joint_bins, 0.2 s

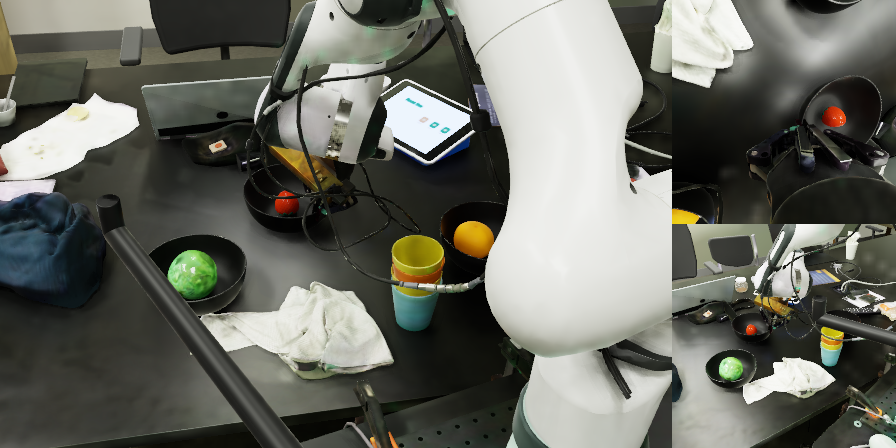R joints 10 48 -5 -106 36 166 37, 666 45 59, 23 11 -97, 87 43 26, 2. Camera -334 364 824, 75 -26 -60, -32 -95 1

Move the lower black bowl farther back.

127 128 129 128 127 128 129 0
